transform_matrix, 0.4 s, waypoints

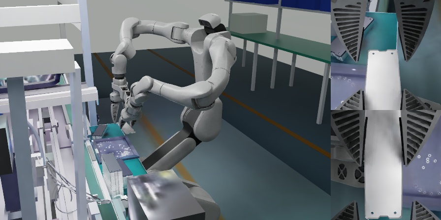R 167 -159 123, 0 1 -100, 100 5 0, 69. L 162 -86 118, 2 -66 -75, -100 -3 0, 48. Base. Camera 668 1675 870, -36 -87 -34, -92 38 0
right matrix: -0.048 0.999 0.000 0.167 0.999 0.048 0.005 -0.159 0.005 0.000 -1.000 0.123; gripper: 0.069
left matrix: 0.026 -0.999 0.019 0.162 -0.749 -0.032 -0.662 -0.086 0.663 0.003 -0.749 0.118; gripper: 0.048
base: 0.000 0.000 0.000

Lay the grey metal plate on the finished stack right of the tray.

right matrix: -0.048 0.999 0.000 0.166 0.999 0.048 0.003 -0.155 0.003 0.000 -1.000 0.115; gripper: 0.029
left matrix: 0.026 -0.999 0.019 0.163 -0.749 -0.032 -0.662 -0.085 0.663 0.003 -0.749 0.118; gripper: 0.004
